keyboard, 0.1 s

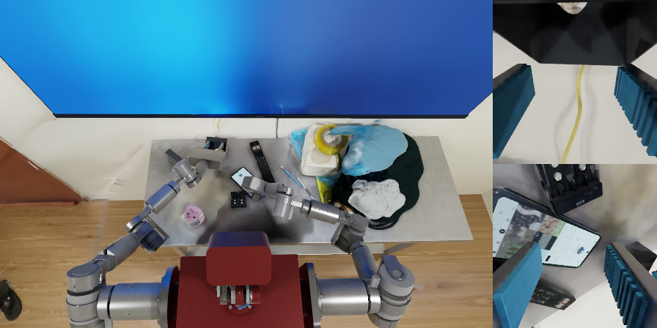R 29 1203 481, -38 85 38, -87 -47 18, 44. L -129 1220 690, 19 53 83, -98 6 19, 54. Camera 1311, 1 90 44, 100 -1 0

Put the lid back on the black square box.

L> a1 r4 s2 x1
